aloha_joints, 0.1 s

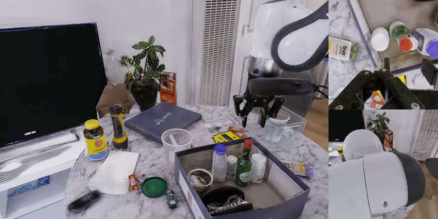R joints 10 0 -11 -138 -4 142 50, 501 -11 237, 3 -4 -100, 74 67 -1, 52. Camera 261 595 596, 65 -61 -45, -70 -72 -3
[0.176, 0.006, -0.185, -2.410, -0.063, 2.481, 0.865, 0.59]

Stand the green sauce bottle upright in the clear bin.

[0.197, 0.017, -0.164, -2.431, -0.096, 2.519, 0.979, 0.60]
